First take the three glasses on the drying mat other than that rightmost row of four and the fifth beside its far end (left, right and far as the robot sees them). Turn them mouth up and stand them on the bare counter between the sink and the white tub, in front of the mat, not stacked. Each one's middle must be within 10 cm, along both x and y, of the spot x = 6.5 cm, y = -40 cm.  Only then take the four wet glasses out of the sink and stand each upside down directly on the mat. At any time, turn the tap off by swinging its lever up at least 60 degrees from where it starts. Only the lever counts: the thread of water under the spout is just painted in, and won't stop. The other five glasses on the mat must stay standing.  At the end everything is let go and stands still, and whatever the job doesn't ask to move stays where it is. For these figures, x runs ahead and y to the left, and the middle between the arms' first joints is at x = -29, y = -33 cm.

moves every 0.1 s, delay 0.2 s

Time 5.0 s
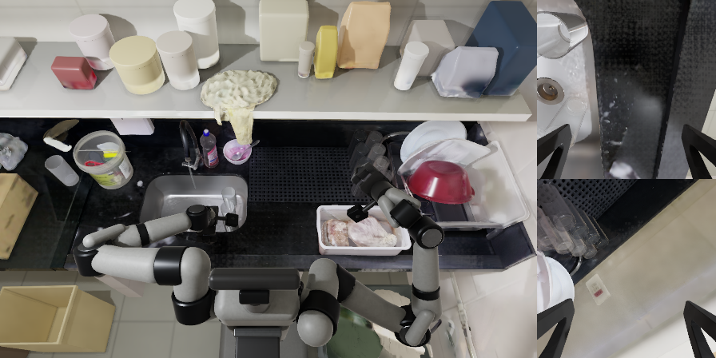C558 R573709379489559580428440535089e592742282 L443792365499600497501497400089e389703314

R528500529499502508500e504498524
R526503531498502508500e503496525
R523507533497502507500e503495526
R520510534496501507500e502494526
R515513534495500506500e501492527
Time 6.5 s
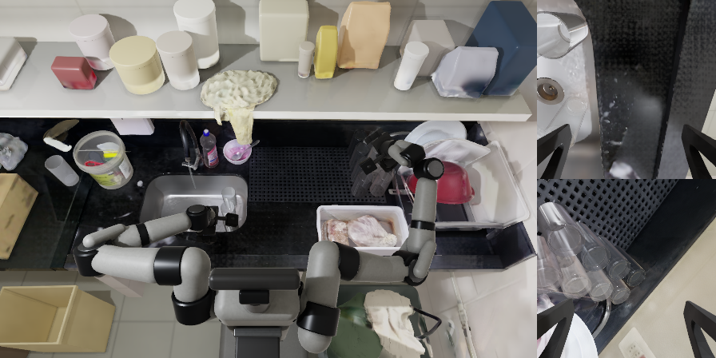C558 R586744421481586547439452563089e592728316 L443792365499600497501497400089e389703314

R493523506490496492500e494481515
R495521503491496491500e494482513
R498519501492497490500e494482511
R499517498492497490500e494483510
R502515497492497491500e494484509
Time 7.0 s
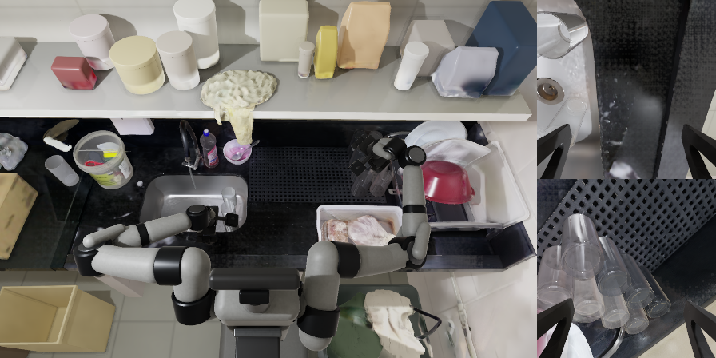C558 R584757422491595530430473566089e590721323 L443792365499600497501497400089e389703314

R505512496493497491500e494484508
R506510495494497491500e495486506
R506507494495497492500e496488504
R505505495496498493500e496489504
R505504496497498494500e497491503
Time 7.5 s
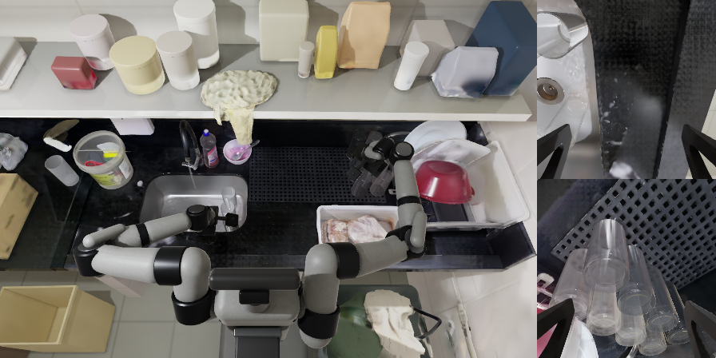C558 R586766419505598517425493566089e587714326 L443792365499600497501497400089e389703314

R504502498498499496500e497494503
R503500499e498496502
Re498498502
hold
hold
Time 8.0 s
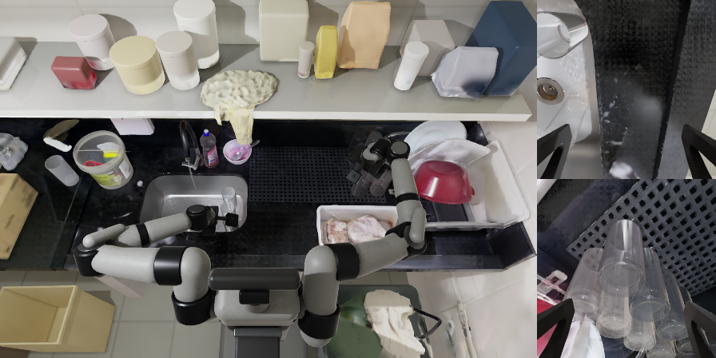C558 R587767418511599513424500565089e587711326 L443792365499600497501497400089e389703314

hold
hold
hold
hold
R502502500499499500494
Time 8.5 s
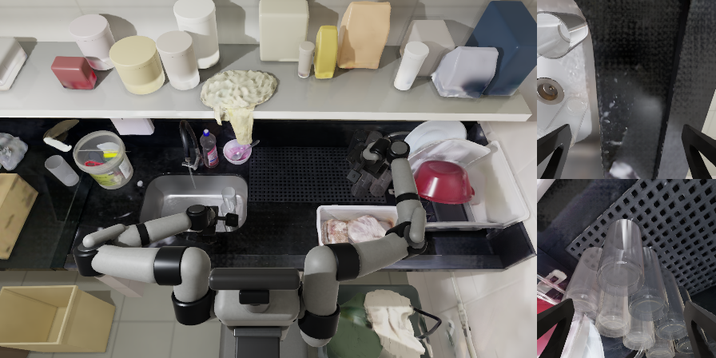C558 R587767418511598514424499565089e586711327 L443792365499600497501497400089e389703314

R504503500499499500494
R506508500
R506511501
R505516502
R502523501e497507504
R500526502e496509505
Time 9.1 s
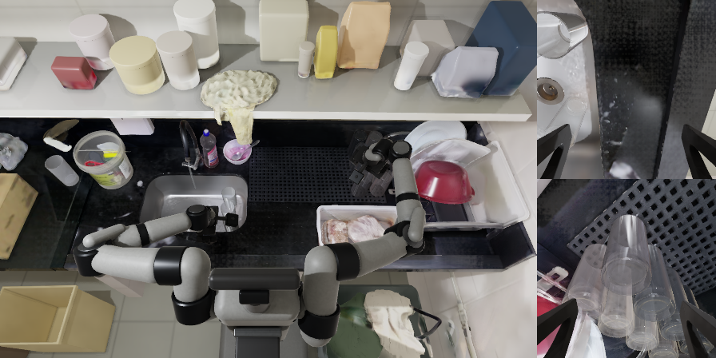C558 R591770418512598514424500565083e586713328 L443792365499600497501497400089e389703314

R501525503
R500523504
R500525503
R500524502
R499522502
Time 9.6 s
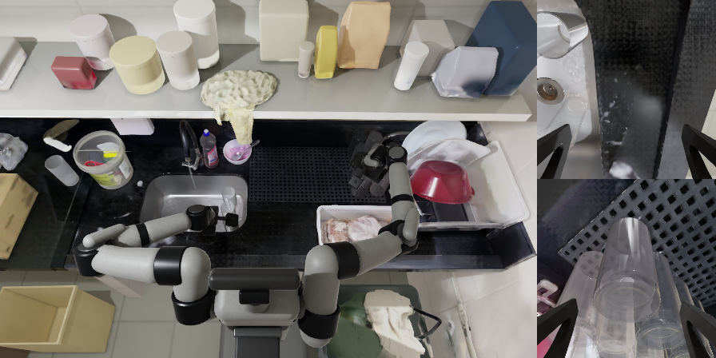C558 R592783420512598513424500564083e583718331 L443792365499600497501497400089e389703314

R499515502
R499510502
R499505501
R499502501
hold
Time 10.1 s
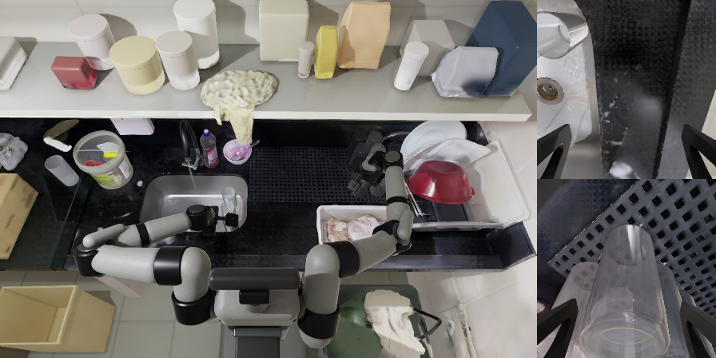C558 R592788420512598513423500564083e582721332 L443792365499600497501497400089e389703314

hold
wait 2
R499501500500500500460 L500500500500500500494
R499500500500500500460 L500500500500500500494
R499500500500500500460
R500500500500501500460
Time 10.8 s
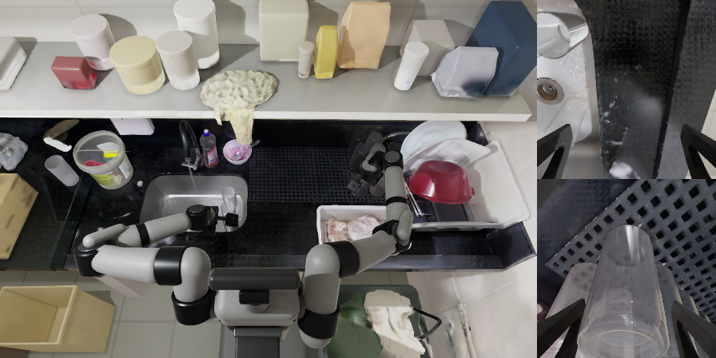C558 R592789421511598513423500564058e582722332 L443792365499600497501497400083e389703314

R500500500500501500460
R501500499500500500460
R499495499 L503498502501501497500
R497490498 L505496505502502495500
R490482496500500505490 L510491510505504490500
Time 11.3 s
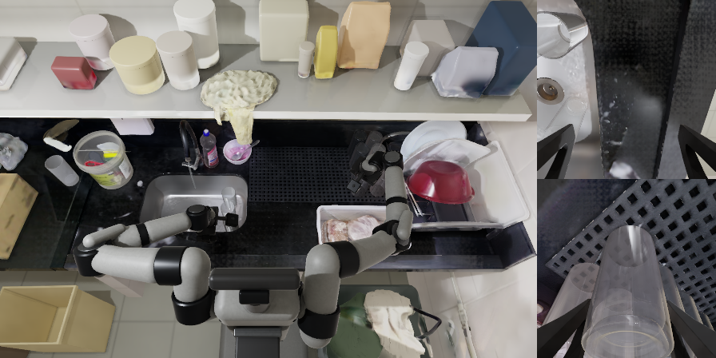C558 R592789420511599513423500564058e582721332 L444792365500600497500497400083e389702313

R484476495501501509490 L515488512507506485500
R475470495501501515490 L519484515508507480500e498482484
R468468495502500519490 L520483517509508478500e500483486
R462472493502500523490 L518480522511508478500
R458477491501499525490 L519478524511508478500
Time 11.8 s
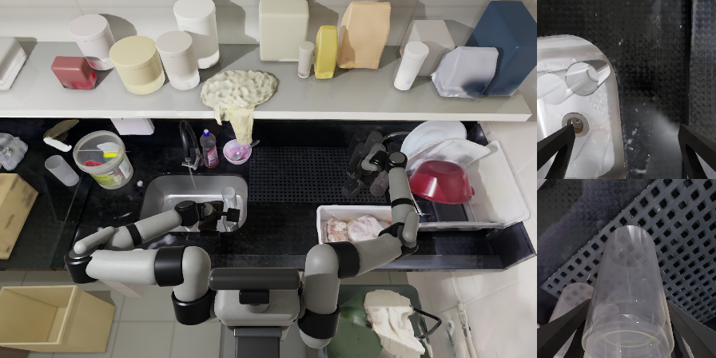C558 R579780416486598512427481565058e586718328 L455784373534594508487512402083e388699308

R456480491501500526490 L520482520509508477500
R455481490501499527490 L520483519509508477500
R454481489501500527490 L520482520510507477500
R456480490501500527490 L522482521510508476500
R455478490501500527490 L526482520509509475500
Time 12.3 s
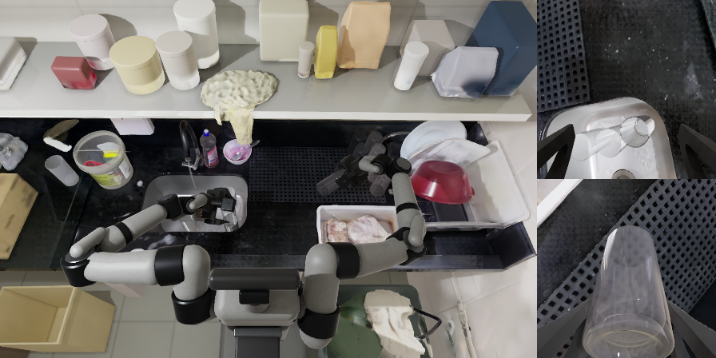C558 R557772411444582512443451566058e588718323 L465773384569571515482537409083e387702309

R456479491501500528490 L526482520509509476500
R454479489501499528490 L526481519509509476500
R454479489501499528490 L526480519509509475500
R454479488501499528490 L527481519509509475500
R455478489502500528490 L527482518509510475500
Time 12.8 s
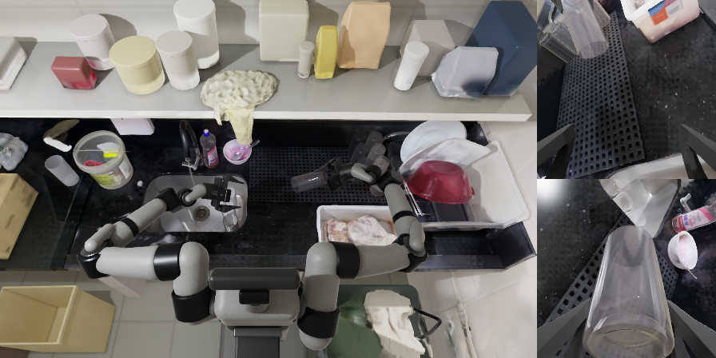C558 R537764406415551513469432566058e589722321 L475764393592538511487556419083e390716318

R460479491501500525490 L525483515508509478500
R464480492501499522490 L522485514506508481500
R474484494501499516490 L516489509504506487500
R482486496501500512490 L511492507503504490500
R491489499502500507490 L506496502502502495500
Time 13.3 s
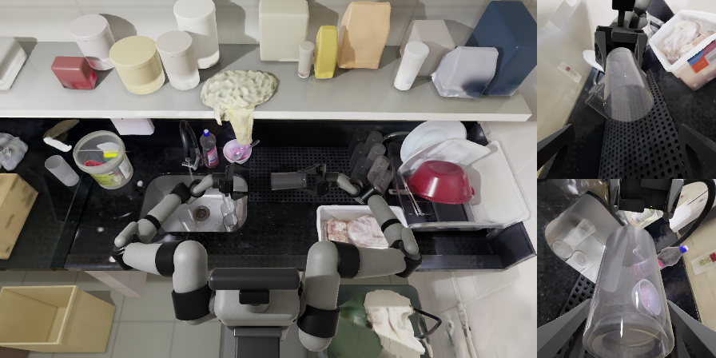C558 R519758402402517514496425566058e589729320 L486755401600503500498570428083e398735328

R496490500502500504490 L502500502
R498491500
R498492501
R498492501
R499492500
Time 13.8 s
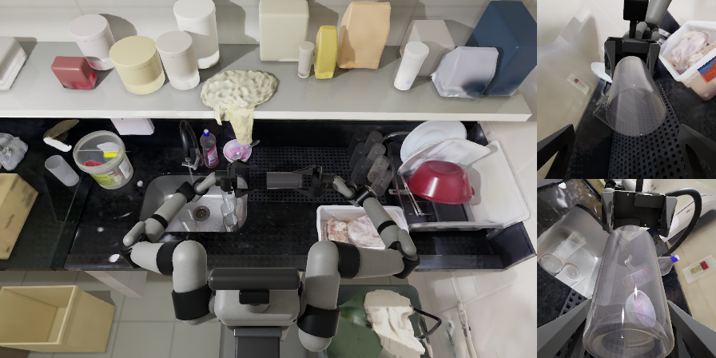C558 R518758401402513514499425566058e588730320 L487755401600500499499570429083e401739330

R499493500
R499494501
R500496502
R501497501
hold
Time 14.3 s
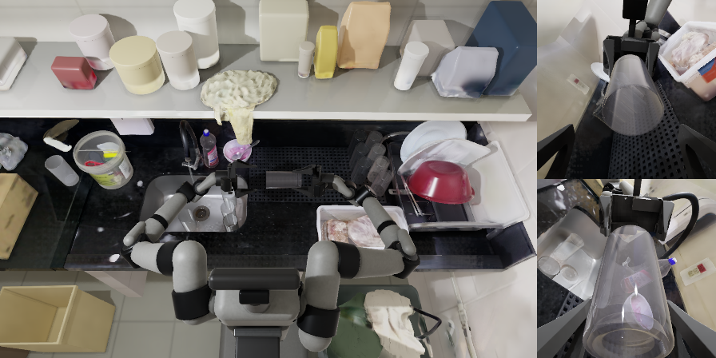C558 R517756401402512514500424565058e588730320 L487755401600500499500570429083e401739330

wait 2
L504501500
L509501500
L520502499
L528503499
L533501498
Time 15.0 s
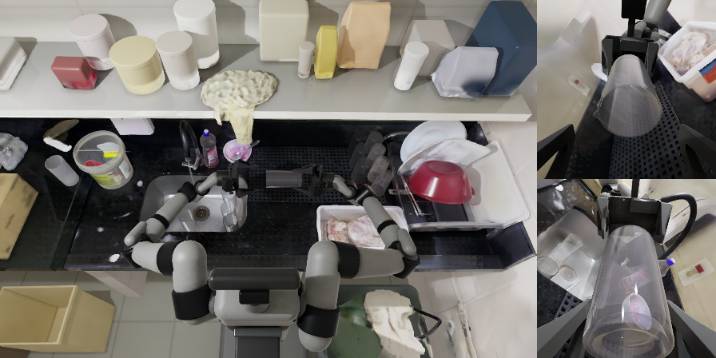C558 R517756402402512514500424565058e588730320 L491755402600500500500571429083e403740331

L533500498
L525500498
L518499498
L508500499
L504500499
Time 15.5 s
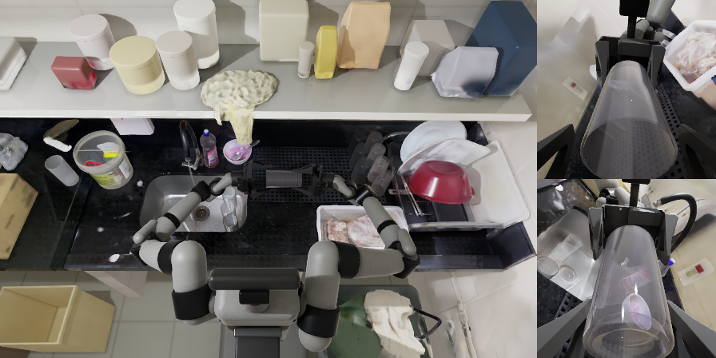C558 R517756402402512514500424565058e588730320 L502755402600499500500571429083e407743333

L502500499
L502500499
L502500499
L502500499
L502500499
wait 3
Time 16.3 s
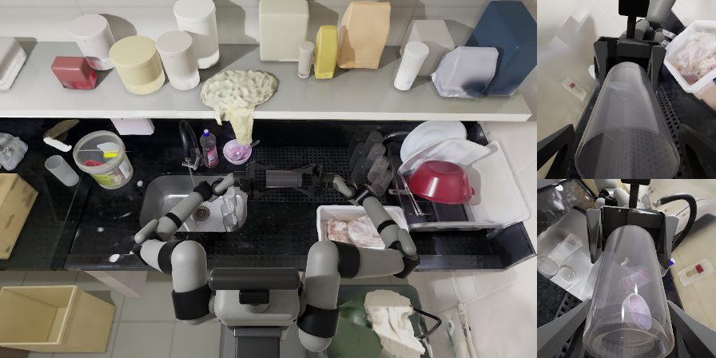C558 R517756402402512514500424565058e588730320 L503756401600500500500570429083e407743333

L500500500500500500460
L500500500500500500460
L500500499500500500460
L500499500500500500460
L500500500500500500460
L500500500500500500460
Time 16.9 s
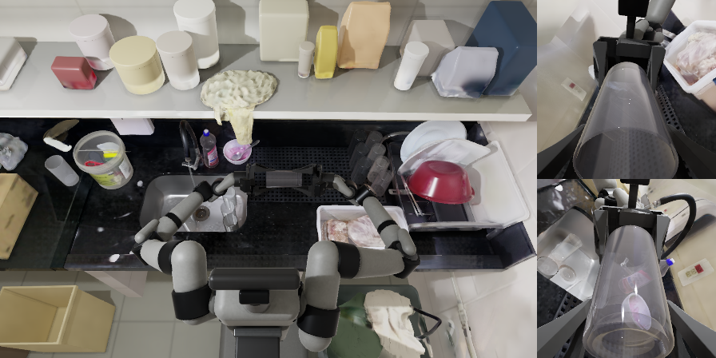C558 R518756402402512514500424565058e588730320 L503756401600500500500570429061e407743333

hold
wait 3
R499501500500500500526
R500501500500500500526
R500501500500500500524
R500501500499500499505 L499498501
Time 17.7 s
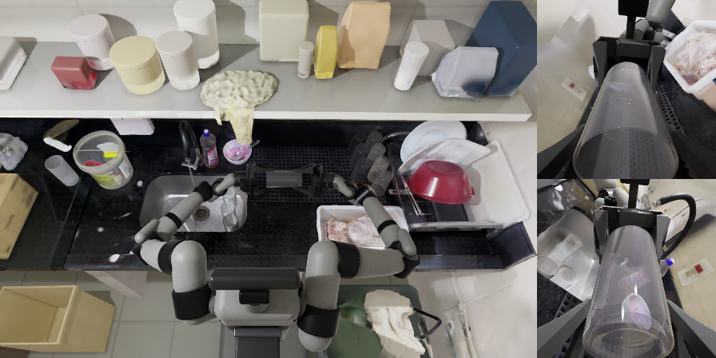C558 R518755402402511514500424565077e588730320 L503756401600500500500570429061e407743333

R500501500 L499498501
L499498501
R499502499 L499498501
R506502499 L498498500
R512501498 L498499500
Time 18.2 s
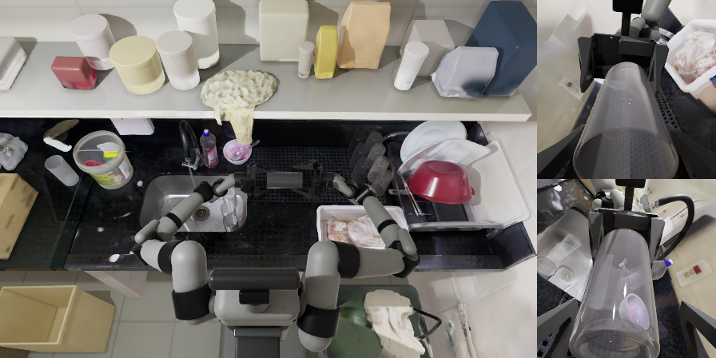C558 R517755402402511514500423564082e588729320 L503757401600501499499570429061e407743333

R524501497500500498500 L495500499500500502490
R534501498500500496500 L493501497500500504490
R541502502501502491500 L491506493500500510490
R542501505502502486500 L492509488499500514490
R539502510504503480500 L494513483500500521490
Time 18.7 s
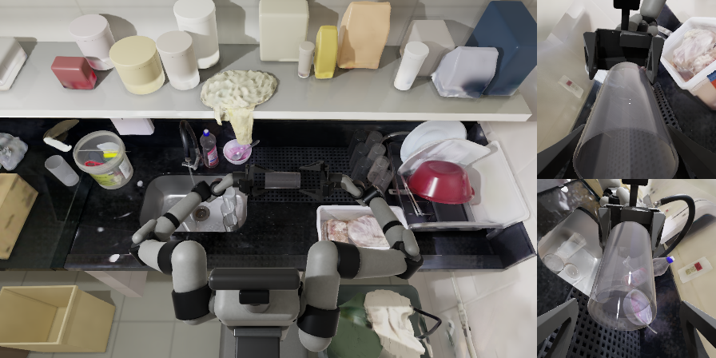C558 R530755401403518514495424565082e590725318 L501757399600508500494570429061e403738331

R535504513504503476500 L495515482500500525490
R531508515503504473500 L496514481501500527490
R532509516503504473500 L496514481501500527490
R531508515504504473500 L496515480501501528490
R530507515503503472500 L496516480500501528490
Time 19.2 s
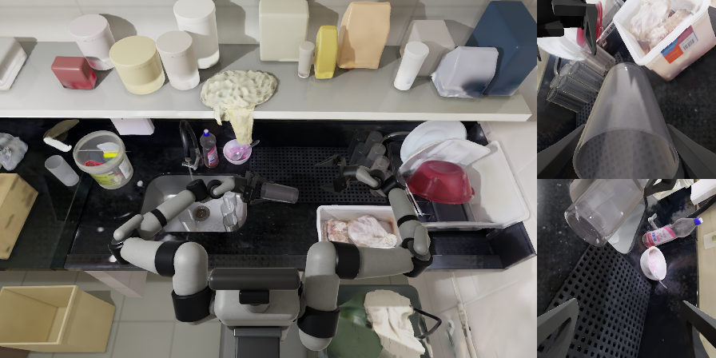C558 R544758406416551520470427561082e592717317 L500764390590545499468563429061e397725329

R531508515503504472500 L496515479501501528490
R529505515504503473500 L497514479501500527490
R529506515504503473500 L497514480501500527490
R531506515503503473500 L497514481500501528490
R529505515503503473500 L500512479500502527490
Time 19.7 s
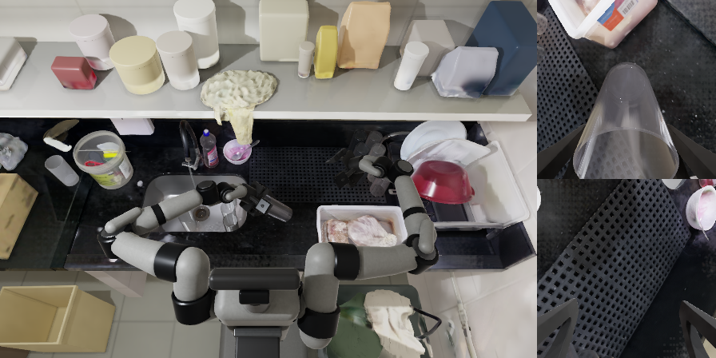C558 R560763415454584528441447561082e592710317 L497774379554584499441537428061e399711331

R529504515504503473500 L501511479501502526490
R526505515504503473500 L500513480501501526490
R528506515503503473500 L500514481501501526490
R527506514503503474500 L502513485501502520490
R526507514503503474500 L501513489501501516490
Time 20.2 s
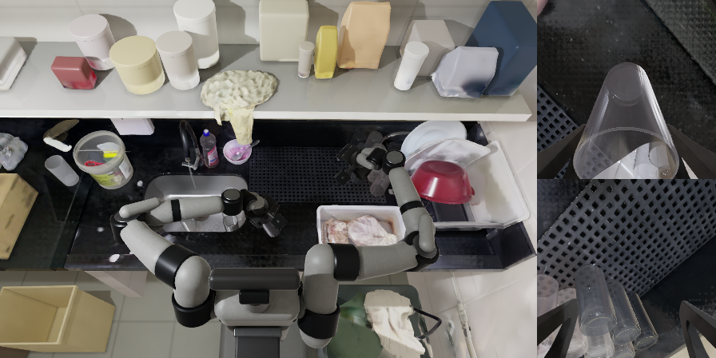C558 R575765422499594535426475562082e591709319 L497781368513599498429508430061e408706338

R523510513502503477500 L497512497501499511490
R520511513502502481500 L498510499501500506490
R515513511501501487500 L498506500
R513513508500502492500 L497503502
R511512505500502496500 L497502502
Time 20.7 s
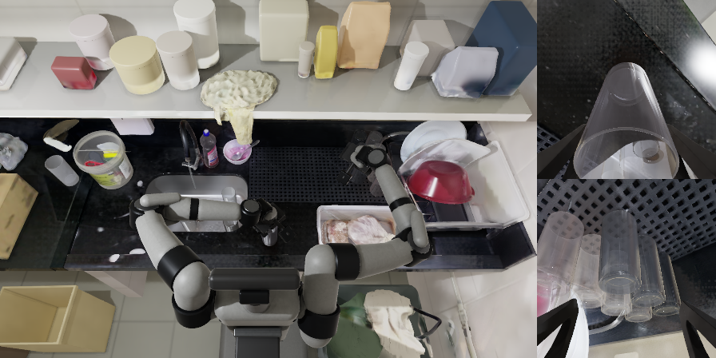C558 R584768429528588539422496563082e589712322 L497785365502600499428500431061e415705343

R507511502 L497502502
R505507501 L497502502
R504504500 L497501502
R503502500 L497501501
R503502500 L498501501
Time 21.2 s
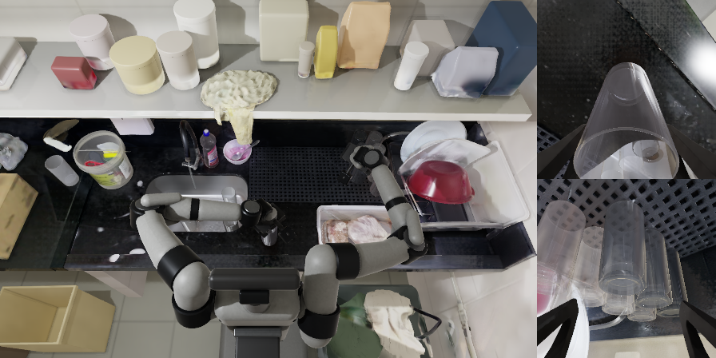C558 R586771430531587539423499564082e588714324 L497786366501600499428500430061e416705343

R503502500
R503501500
R503502500
R502502500
R502501500
hold
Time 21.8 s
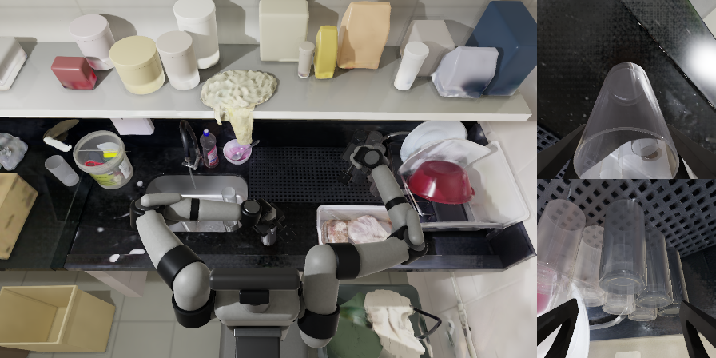C558 R587771430532586539423499564082e588714324 L496786366500600499429500430061e416705343

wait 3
R501502500 L500501500
R502504501 L500502500
R505511502 L500505500
R506517504 L500508500
R507522506 L501510500
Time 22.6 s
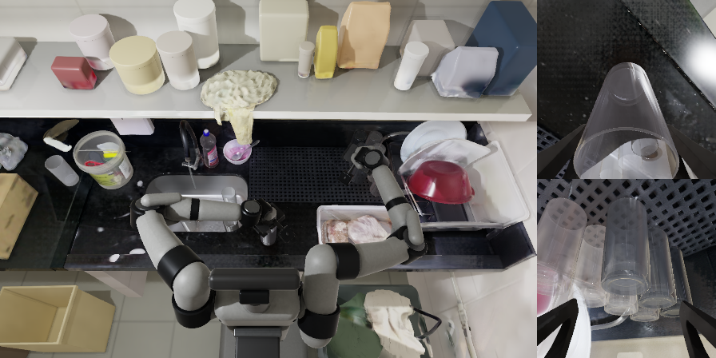C558 R589774431532586539424499565082e587716326 L496786366500600500429500430061e416706343

R506523508 L502510500
R505523509 L502507500
R503523509 L502505500
R502521509 L502503501
R502519508 L502502501
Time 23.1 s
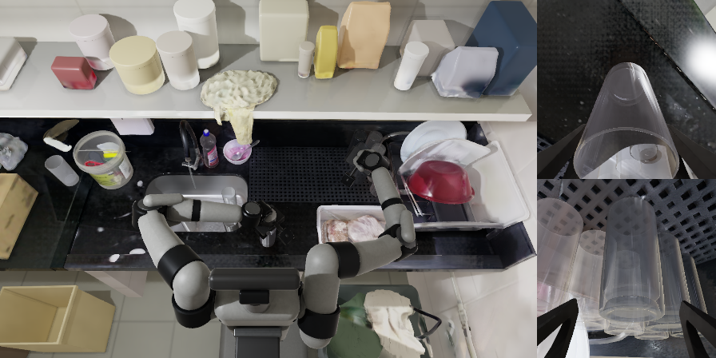C558 R593783435533586539424499565082e584721329 L496790366499600499429499430061e416707344

R500513505 L501501500
R499508503
R498503502 L501501500
L501501500
hold
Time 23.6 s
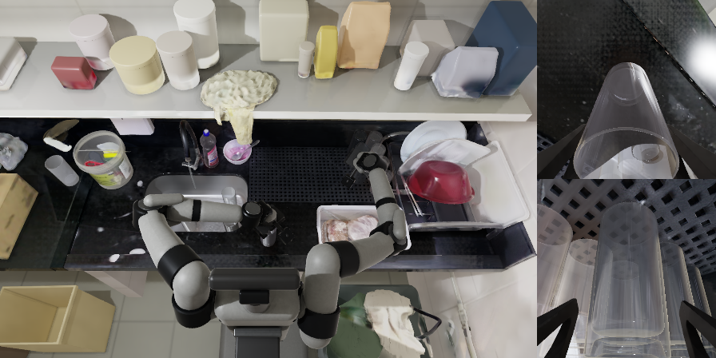C558 R595789437532586539424499565082e581725333 L496790366500600500428500430061e417707344

hold
hold
R499499500499500500460 L500501500499500500522
R500500500499500500460 L500501500500500500522
R500500500500500499460 L499501500500500500521
